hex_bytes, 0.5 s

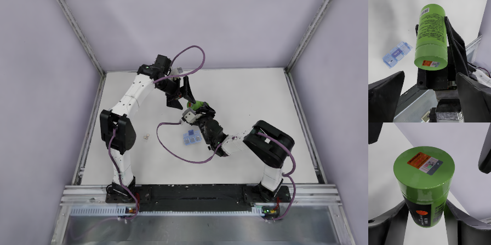R 48 807 546, -33 3 94, 63 -74 24, 49. L -16 746 524, 67 74 7, 74 -67 -8, 76. Camera 955, -3 87 50, 100 4 0

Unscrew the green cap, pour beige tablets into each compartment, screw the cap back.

7F9809805800800800ECA83E81F8B28288038B7224
